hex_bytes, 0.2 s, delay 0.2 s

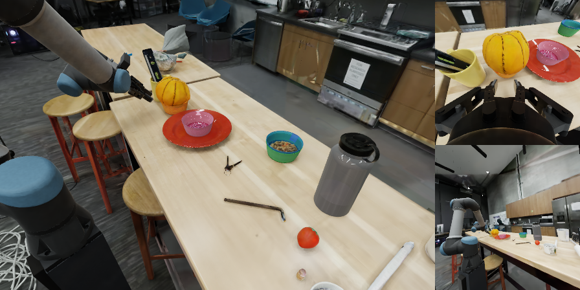R -284 441 902, 68 70 20, 27 1 -96, 40. Camera 522, 0 61 79, 100 0 0

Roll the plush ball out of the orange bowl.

7FF7FC7FD80080080087C
